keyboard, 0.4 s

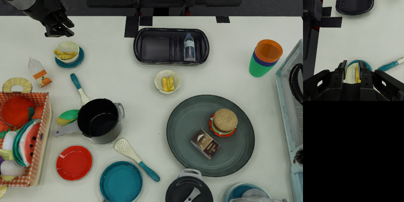R -249 589 558, 34 91 22, 7 20 -98, 23. Camera 743, 0 88 47, 100 0 0

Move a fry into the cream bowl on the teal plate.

> a1 x1
